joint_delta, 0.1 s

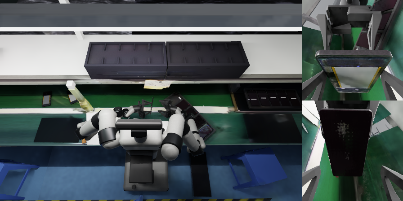R joints 22 41 2 -101 -22 -68 -33, 336 -119 188, 31 94 -12, 56 -8 83, 89. L joints -3 50 -45 -112 -40 -31 -8, 321 -42 195, 21 -95 -24, -56 9 -82, 77. Camera -199 -39 1317, 46 -1 -89, -1 -100 1

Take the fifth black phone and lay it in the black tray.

R499501497497498506496501 L499494503503505495503487
